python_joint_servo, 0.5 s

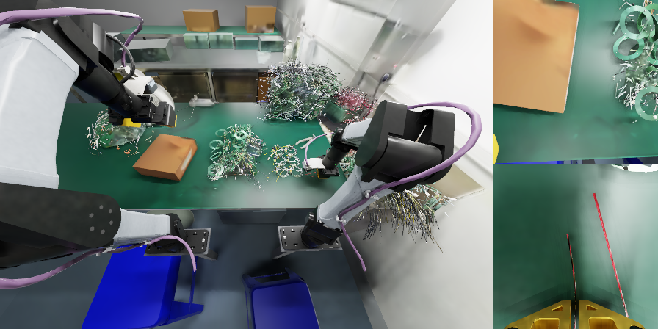R joints -26 100 56 -47 0 -113, 255 -356 12, 0 -1 -100, 100 -5 0, 0. L joints 12 77 97 -84 7 12, 271 264 297, 44 -3 -90, -4 -100 1, 93. Camera -85 -1 552, 61 -2 -80, -3 -100 1
right.servo_j([-0.452, 1.739, 0.984, -0.812, 0.005, -1.974])
right.gripper.move(0.000)
left.servo_j([0.203, 1.340, 1.687, -1.471, 0.121, 0.208])
left.gripper.move(0.093)

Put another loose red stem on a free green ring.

right.servo_j([-0.397, 1.635, 1.171, -1.110, 0.003, -1.935])
